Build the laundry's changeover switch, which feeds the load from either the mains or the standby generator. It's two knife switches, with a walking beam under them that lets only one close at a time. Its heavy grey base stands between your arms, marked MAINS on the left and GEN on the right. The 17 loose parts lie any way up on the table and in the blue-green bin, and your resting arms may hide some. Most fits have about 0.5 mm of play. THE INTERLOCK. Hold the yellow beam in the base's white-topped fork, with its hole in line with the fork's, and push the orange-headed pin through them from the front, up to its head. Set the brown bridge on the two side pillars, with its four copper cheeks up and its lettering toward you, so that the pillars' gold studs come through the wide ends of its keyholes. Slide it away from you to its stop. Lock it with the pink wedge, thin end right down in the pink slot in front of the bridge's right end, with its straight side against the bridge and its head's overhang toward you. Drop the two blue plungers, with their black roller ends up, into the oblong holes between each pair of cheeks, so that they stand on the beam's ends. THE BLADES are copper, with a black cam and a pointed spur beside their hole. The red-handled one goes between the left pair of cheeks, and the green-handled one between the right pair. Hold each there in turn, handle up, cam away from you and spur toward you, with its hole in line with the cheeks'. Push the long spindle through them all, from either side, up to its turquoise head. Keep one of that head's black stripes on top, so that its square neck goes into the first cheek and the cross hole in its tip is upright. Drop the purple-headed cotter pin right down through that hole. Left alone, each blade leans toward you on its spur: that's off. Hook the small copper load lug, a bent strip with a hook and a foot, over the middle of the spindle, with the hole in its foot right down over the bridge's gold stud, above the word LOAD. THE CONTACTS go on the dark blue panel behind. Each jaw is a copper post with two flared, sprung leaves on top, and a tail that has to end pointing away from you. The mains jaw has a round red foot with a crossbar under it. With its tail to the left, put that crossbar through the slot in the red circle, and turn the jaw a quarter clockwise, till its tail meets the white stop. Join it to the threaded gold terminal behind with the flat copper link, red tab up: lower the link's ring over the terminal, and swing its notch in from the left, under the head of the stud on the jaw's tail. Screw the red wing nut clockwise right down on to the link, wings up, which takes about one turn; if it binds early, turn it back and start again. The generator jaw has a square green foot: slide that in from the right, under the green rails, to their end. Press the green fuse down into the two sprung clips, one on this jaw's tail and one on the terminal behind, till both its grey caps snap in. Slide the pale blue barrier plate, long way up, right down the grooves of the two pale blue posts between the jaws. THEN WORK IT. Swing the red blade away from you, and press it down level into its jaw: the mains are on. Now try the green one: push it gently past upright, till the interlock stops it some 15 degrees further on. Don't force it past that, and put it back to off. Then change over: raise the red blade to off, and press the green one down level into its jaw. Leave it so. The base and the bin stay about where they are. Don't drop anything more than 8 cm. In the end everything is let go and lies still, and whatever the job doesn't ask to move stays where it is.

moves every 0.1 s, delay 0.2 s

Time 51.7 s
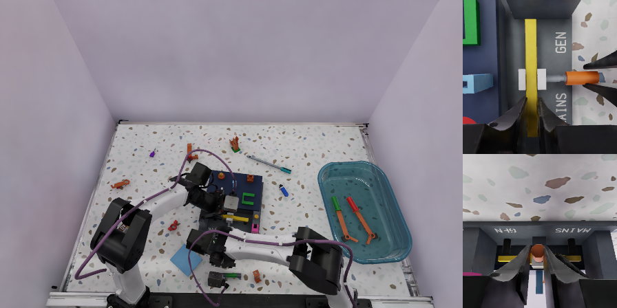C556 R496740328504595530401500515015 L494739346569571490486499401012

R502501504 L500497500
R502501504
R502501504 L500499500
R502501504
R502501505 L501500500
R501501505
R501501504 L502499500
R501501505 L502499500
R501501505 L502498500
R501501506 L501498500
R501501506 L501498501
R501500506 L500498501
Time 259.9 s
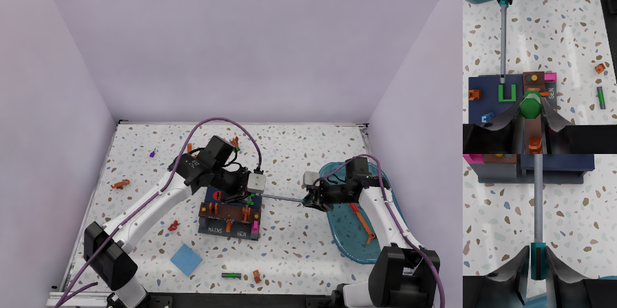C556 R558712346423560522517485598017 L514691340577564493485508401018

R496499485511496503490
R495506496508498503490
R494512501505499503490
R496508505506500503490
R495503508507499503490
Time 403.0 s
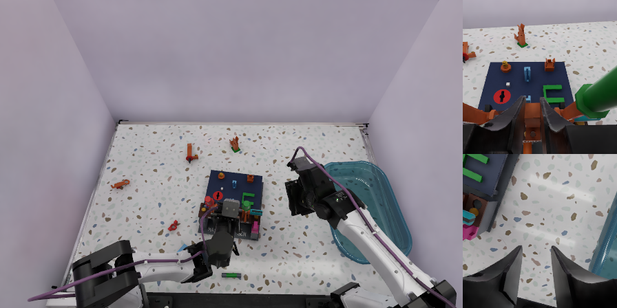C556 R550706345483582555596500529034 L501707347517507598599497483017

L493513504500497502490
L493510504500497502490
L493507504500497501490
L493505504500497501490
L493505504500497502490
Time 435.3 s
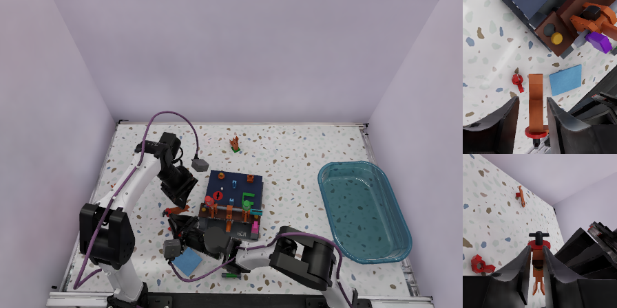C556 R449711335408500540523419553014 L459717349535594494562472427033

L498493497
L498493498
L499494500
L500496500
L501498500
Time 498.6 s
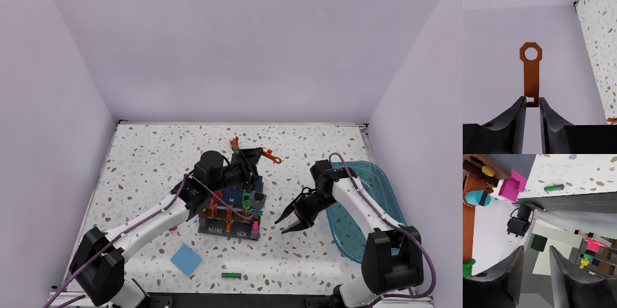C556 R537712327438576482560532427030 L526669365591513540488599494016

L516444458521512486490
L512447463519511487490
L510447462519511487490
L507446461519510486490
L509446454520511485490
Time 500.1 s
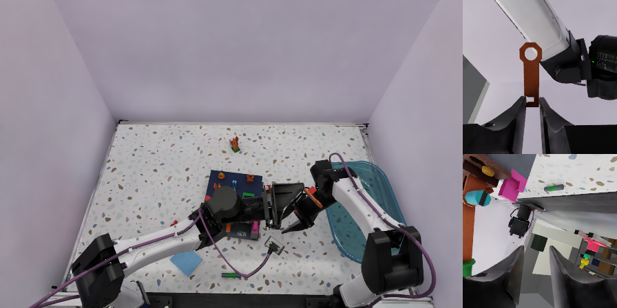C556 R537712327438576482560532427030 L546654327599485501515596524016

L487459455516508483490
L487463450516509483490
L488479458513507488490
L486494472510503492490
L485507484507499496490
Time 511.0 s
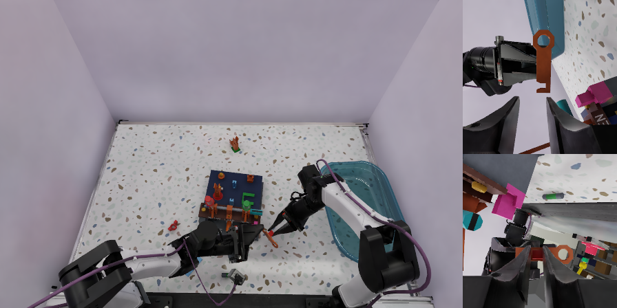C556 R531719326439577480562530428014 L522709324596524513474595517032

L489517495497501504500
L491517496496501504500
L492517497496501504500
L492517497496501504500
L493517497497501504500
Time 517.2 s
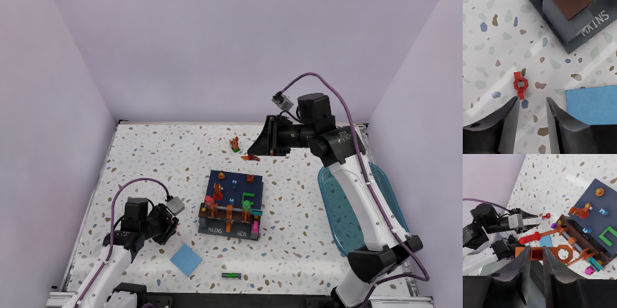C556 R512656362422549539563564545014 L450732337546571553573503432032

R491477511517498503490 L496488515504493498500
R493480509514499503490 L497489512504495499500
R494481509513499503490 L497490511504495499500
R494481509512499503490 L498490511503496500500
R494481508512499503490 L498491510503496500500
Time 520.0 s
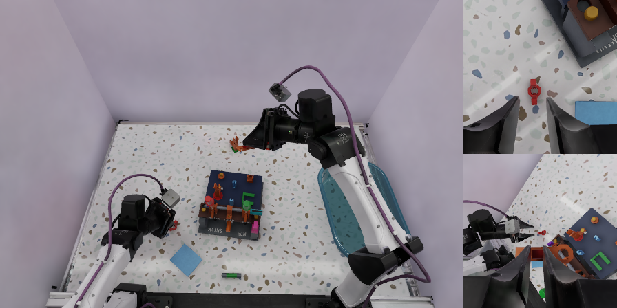C556 R509649366420539545560556558014 L448728341542568560579505439032

R482476513528494499490 L499535499495497499500
R479472514532494499490 L500525497496498499500
R480470515533495499490 L500513499498498499500
R481468515534496499490 L500504500
R482466515535497500490 L500503500
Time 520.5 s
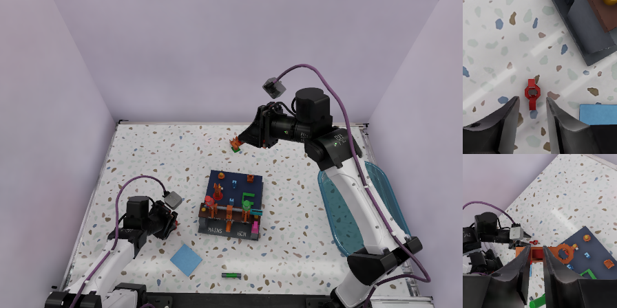C556 R504643367416528547555539574014 L448737342541571557580501440032

R482464514535498500490 L499504498
R482463513535499501490 L499505498
R483461511535500501490 L499505497
R483460509535501502490 L499505497
R485459507534501502490 L499503498
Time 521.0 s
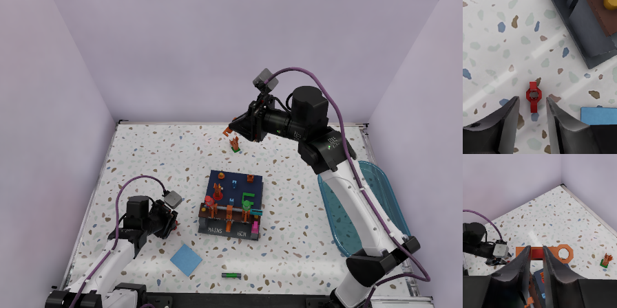C556 R498633370413511548549509587014 L448737342541570558581501441032

R485459506534502503490
R485466507532503502490
R483474508531503501490
R482497512520503498490
R483515516510503497490
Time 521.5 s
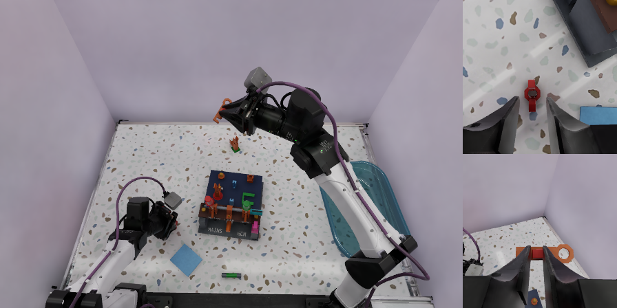C556 R492622370412493546546479586014 L448738342541571558581501441032

R483532520502503495490
R485533520499503496490
R484541522496503495490
R484545522494503494490
R484549522493503494490
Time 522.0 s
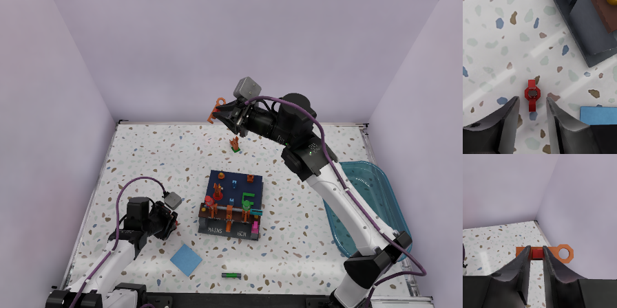C556 R489629372411495545545472585014 L448738341541571558581501441032

R486542520494503495490
R486546518493503494490
R487547517493503494490
R487553517492503493490
R488547515493503494490
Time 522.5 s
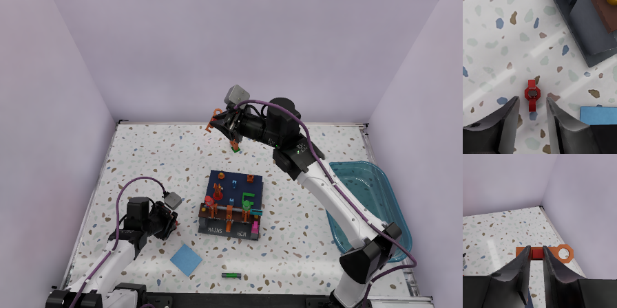C556 R486642376411505546543476587014 L448738341541571558581501441032

R488549515493503494490
R489550513493502494490
R489554512492502493490
R489546512494502494490
R490548511494502494490
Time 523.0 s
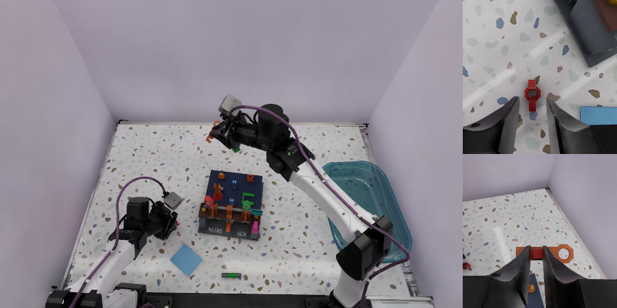C556 R485658379412516545543482589014 L448738342541571558581501441032

R491550509493502493490
R492555508492502493490
R491547508494502494490
R493551507493502493490
R493551505493501493490
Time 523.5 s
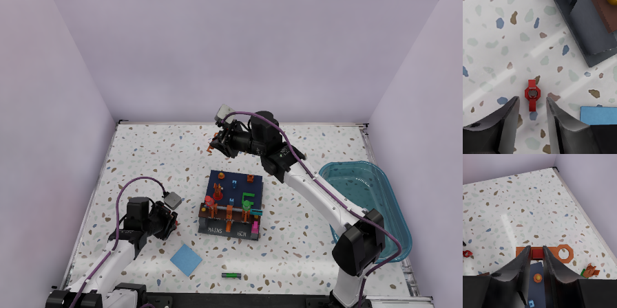C556 R484673380414526543542488590014 L448738342541571558581501441032

R494556504492501493490
R494549504493501494490
R495551503493501494490
R495551502494501494490
R496555501494501494490
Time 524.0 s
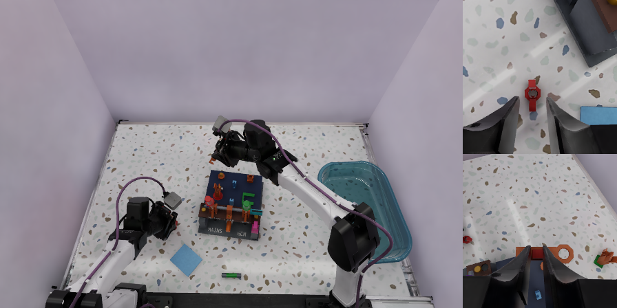C556 R484688380416536541542494591014 L448738342541571558581501441032

R495545502495501495490
R495547504496501496490
R494543504498501497490
R494539504
R494539505499501497490
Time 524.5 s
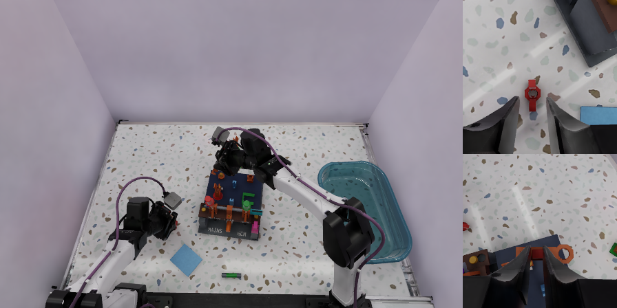C556 R485702379418543538541498591014 L448738342541571558581501441032

R494535505
R494531505500501498490
R494527504
R494525505
R495523504500501498490
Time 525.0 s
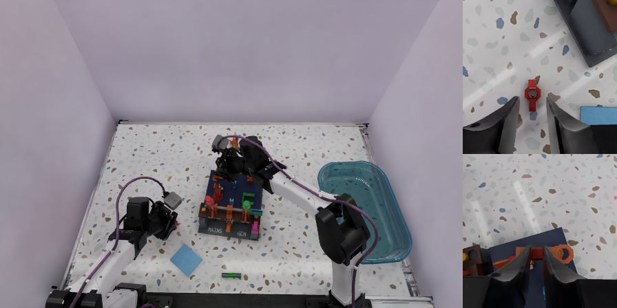C556 R485712379419546537541500591014 L448738342541571558581501441032

R495523503
R496524503
R496524502499501498490
R496525502499501497490
R496522502
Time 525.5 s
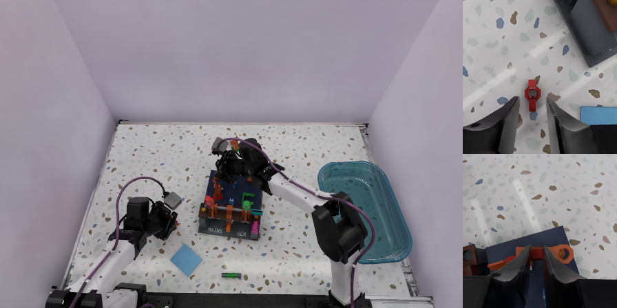C556 R485715379419546537541500591014 L448738342541571558581501441032

R496518502
R496516502
R496515502
R496515502
R496515502
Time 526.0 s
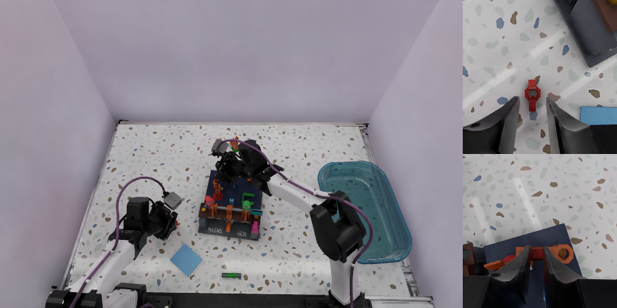C556 R485717379420547536541501591014 L448738342541571558581501441032

R496514502
R497510501
R499503501
R500498501
R500496501
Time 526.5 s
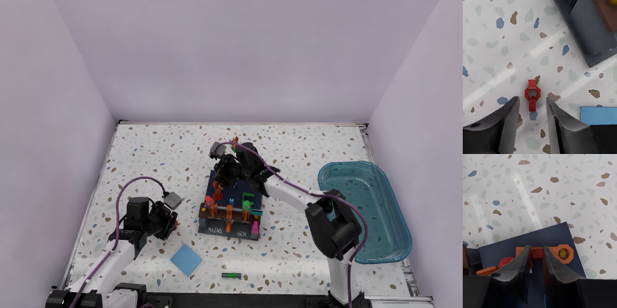C556 R484722379421549537542500591014 L448738342541571558581501441032

R500497500
R500497500
R500497500
R500498500
R500498500
R500498500
R500498500
R500498500
R500498500
R500498500
R500498500
R500498500
R500498500
R500498500
R500498500
R501500499
R501502498
R501503498
R501504498
R501504498
R501503499
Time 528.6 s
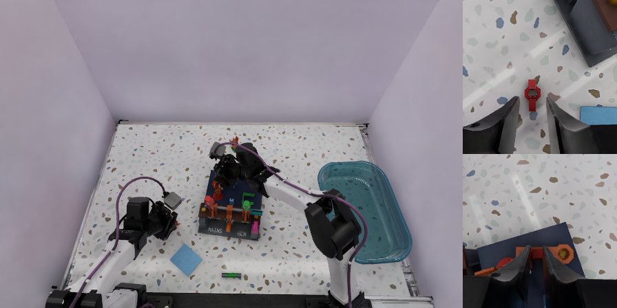C556 R484722379421549537542500591014 L448738341541571558581501441032

R500503499
R500503500
R500503500
R500504500
R500505499
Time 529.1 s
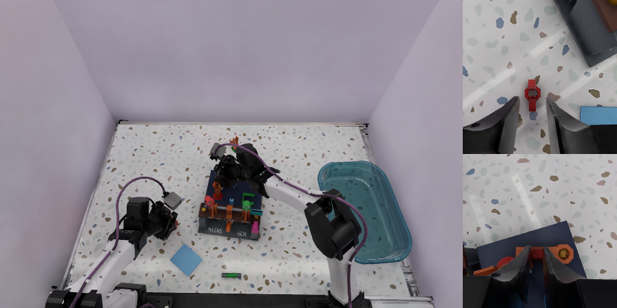C556 R484722379421549537542500591014 L448738341541571558581501441032

R500505499
R500506498
R501506498
R501506499
R501505500
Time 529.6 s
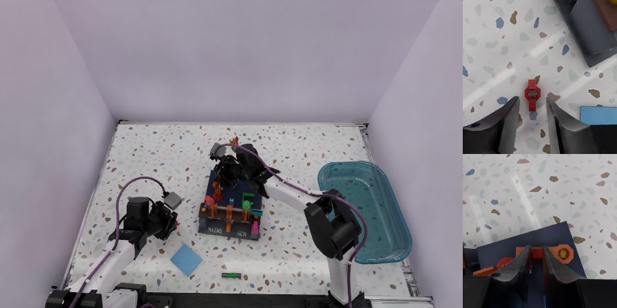C556 R484723379421549537542500591014 L448738341541571558581501441032

R501505500
R500506501
R499506500
R499507500
R499507500
R499508500
R500508499
R500509499
R500509499
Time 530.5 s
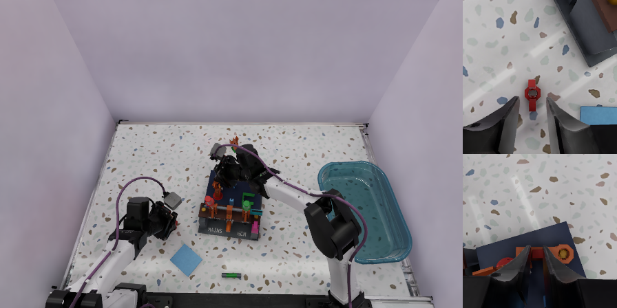C556 R484723379421548537542499591014 L448738341541571558581501441032

R500509499
R500508499
R500507499
R500507499
R500506499
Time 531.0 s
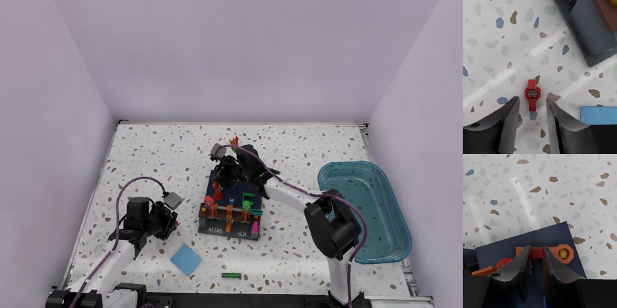C556 R484723379421548538542499591014 L448738341541571558581501441032

R500505499
R500505499
R500501499
R500497498
R500497498
R500498498
R500499498
R500499498
hold
R499500499
R499500498
R499501498
R500501498
R500502498
R501502498
R501503499
R501503499
R500503500
R500504499
R499504499
R499505499
R500505499
R500505499
R500505499
R500506499
R500505499
R500505499
R500505499
R500505499
R500505499
R500505499
R500505499
R500501499498499499490
R500497498
R500498498
R500499498
R500497499
R500492499
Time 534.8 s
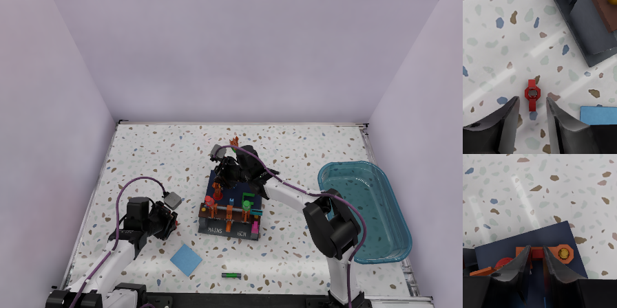C556 R484725379421549537542500591014 L448738341541571558581501441032

R500491499
R500491500
R499491499
R499492499
R500493499
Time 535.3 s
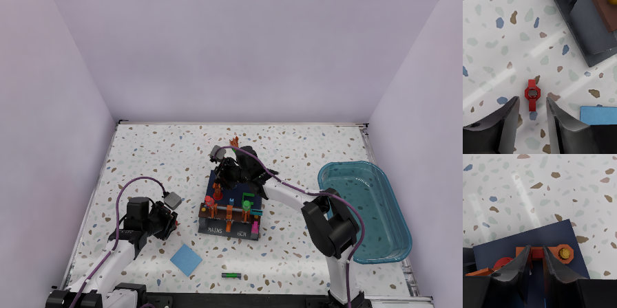C556 R484726379421549536542500591014 L448738341541571558581501441032

R500493499
R501494499
R501494500
R501495500
R500495501
R500495501
R499496500
R499496500
R500497500
R500497500
R500497500
R500497500
R500497500
R500497500
R500497500
R500497500
R500497500
R500497500
R500497500
R500497500
R500497500
R500498500
R500498500
R500498500
R500498500
R500498500
R500498500
R500498500
R500498500
R500498500
R500498500
R500501500
R500503501
R500505500
R500506501
R500508500
R500509500
R500510500
R500512500
R500512500
R500512501
R500512500
R500512501
R500512501
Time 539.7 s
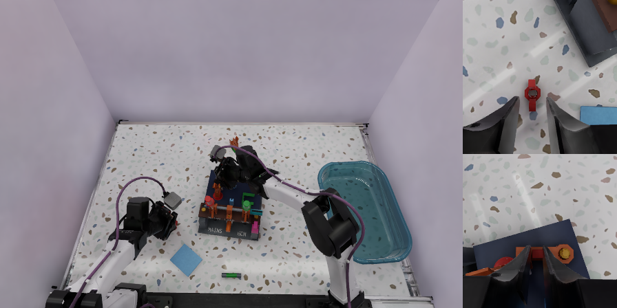C556 R484726379421549536541500591014 L448738341541571558581501441032

R500512500
R500512500
R500511501
R500510501
R500508500
R500508500
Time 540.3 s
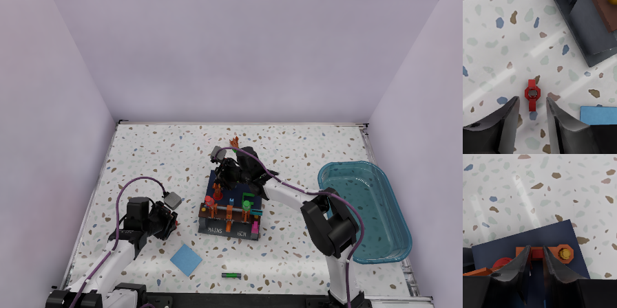C556 R484727379420548536541500591014 L448738341541571558581501441032

R500506500
R500503501500502499490
R499505501500502498490
R499507501500501496490
R499508501499501496490
R499509501497502496490
R500511501497502497490
R500512501496502498490
R500512501497501498490
R500512501497501498490
R500512501497501498490
R500512501497501498490
R500512501497501498490
R500512501497501498490
R500512501497502498490
R499512501497501498490
R500509501498501498490
R500506501499501498490
R500504501500501499490
R499506501500501497490
R499508501500501496490
R499510501498502496490
R499511501497502496490
R499512501497502497490
R500514501496501498490
R500514501497501498490
R499513501497501498490
R499513501497501498490
R499513501497501498490
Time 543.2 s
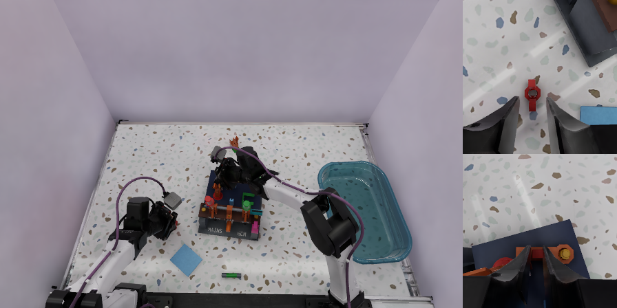C556 R484727379420548535541501591014 L448738341541571558581501441032

R499514501497501498490
R499513501497502498490
R499514501497502498490
R500514501497502498490
R500510501498501498490
R500507501
R500505500500501499490
R500504500
R499506500500501497490
R499508500500501496490
R499510501498501496490
R499511501497501496490
R499512501497501497490
R500514501496501498490
R500514501496501498490
R500514501497501498490
R499514501497501498490
R499514501497501498490
R499514501497501498490
